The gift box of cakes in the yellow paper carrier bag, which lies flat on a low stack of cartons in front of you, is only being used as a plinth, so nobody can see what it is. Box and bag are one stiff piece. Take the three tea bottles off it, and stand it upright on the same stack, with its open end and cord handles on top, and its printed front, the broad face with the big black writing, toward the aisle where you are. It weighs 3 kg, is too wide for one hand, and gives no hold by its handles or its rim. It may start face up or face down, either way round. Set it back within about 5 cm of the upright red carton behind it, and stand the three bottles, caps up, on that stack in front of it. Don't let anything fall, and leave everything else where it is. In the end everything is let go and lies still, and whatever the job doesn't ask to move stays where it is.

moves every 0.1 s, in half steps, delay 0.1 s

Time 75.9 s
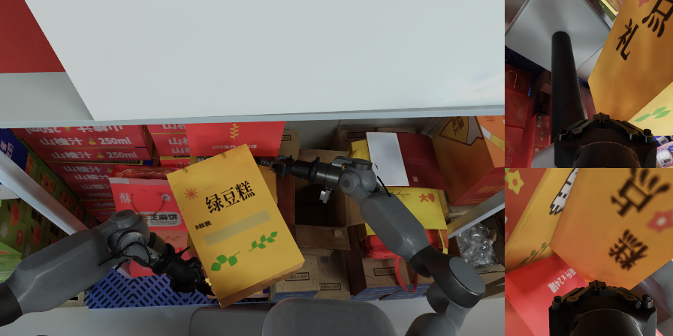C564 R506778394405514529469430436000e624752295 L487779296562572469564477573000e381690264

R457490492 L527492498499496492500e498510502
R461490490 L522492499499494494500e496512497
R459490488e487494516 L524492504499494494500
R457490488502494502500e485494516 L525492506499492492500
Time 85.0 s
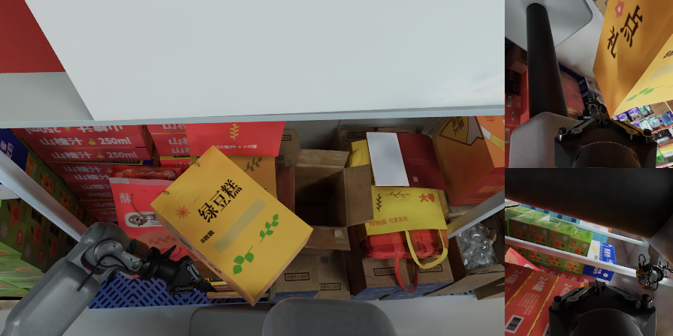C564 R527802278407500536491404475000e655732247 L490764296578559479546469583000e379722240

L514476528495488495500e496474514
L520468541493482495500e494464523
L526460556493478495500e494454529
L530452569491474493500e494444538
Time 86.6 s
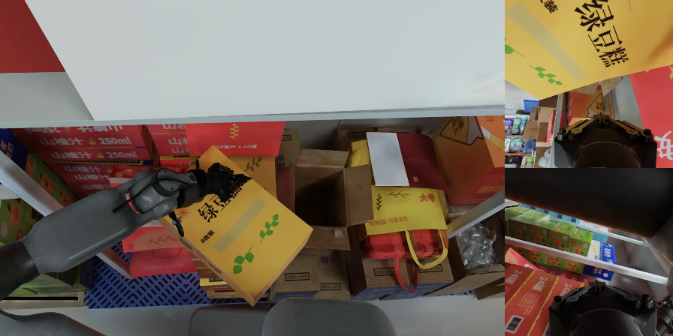C564 R527802278407500536491404475000e655732247 L509747367561567542451491587000e394675283

L513542532492476529500e567458569
L513540520492480529500e569464565
L513538510492484529500e566470558
L510534501494488527500e563476550
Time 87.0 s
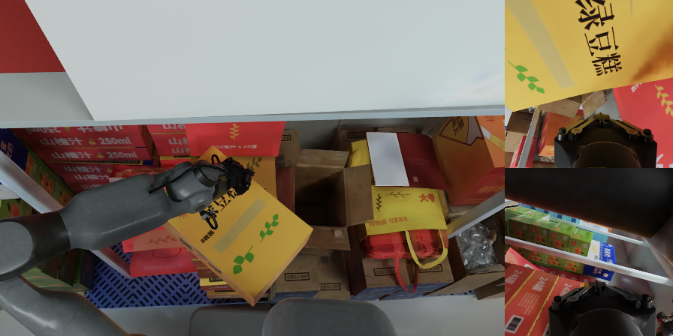C564 R527802278407500536491404475000e655732247 L511755371541579545441486579000e405668294

L511530496496492526500e556482543
L507524491497494522500e549486536
L508518489497496518500e541490526
L505514493498498514500e532492519
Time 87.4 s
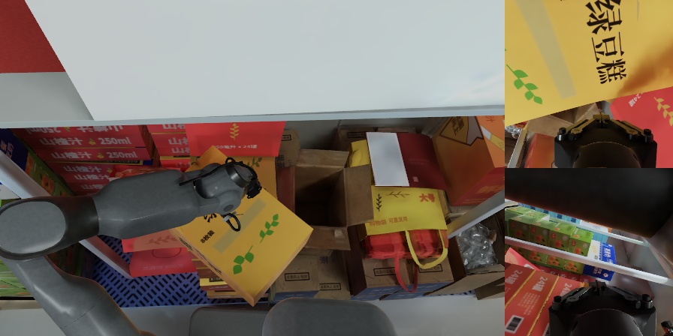C564 R527802278407500536491404475000e655732247 L512761370522587544439477576000e416664303

L507508495499500508500e520496513
L502504498e507498505
L502500500
hold
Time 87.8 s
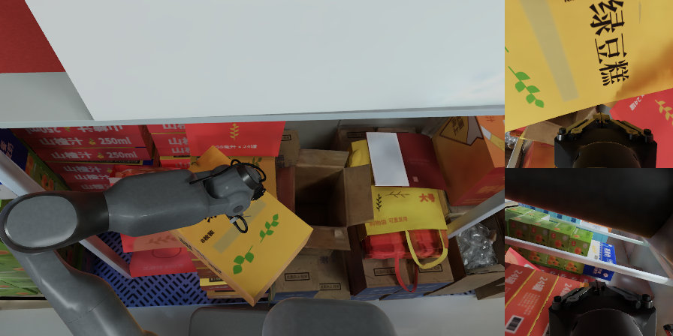C564 R527802278407500536491404475000e655732247 L513762370520588544440475576000e420663305

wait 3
L497502508500496500500e504502503
L489504533500486500500e512506514
L478510565500474502500e526512526
L468514592499462504500e541520538
L457520609499452508500e551528548
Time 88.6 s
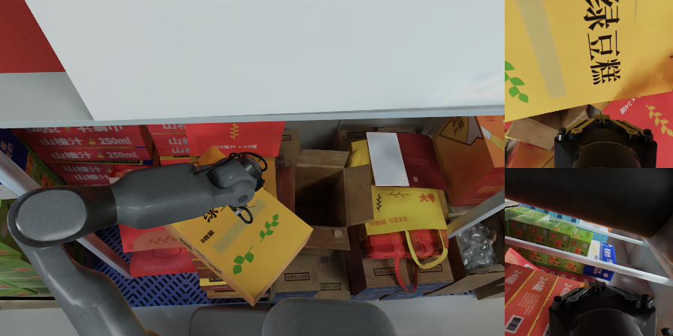C564 R527802278407500536491404475000e655732247 L508765380510588546428475565000e425666310

L447528609499446510500e559536553
L443534599496444512500e565544554
L441540582492442513500e567550552
L446542561490444513500e572554549
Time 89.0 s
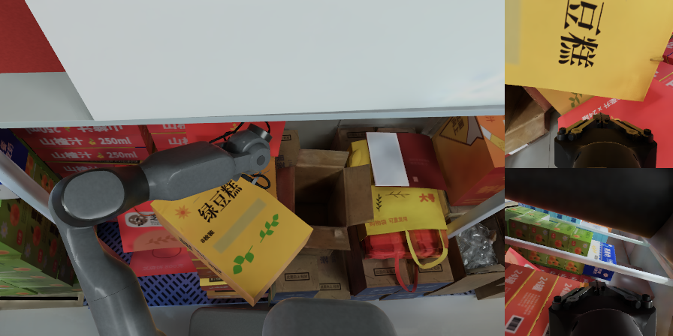C564 R527802278407500536491404475000e655732247 L498771397488590543412470538000e435672318

L454544540488448512500e568556543
L463542519484452512500e565558536
L475540504484460512500e562556530
L484532496486468510500e551548522
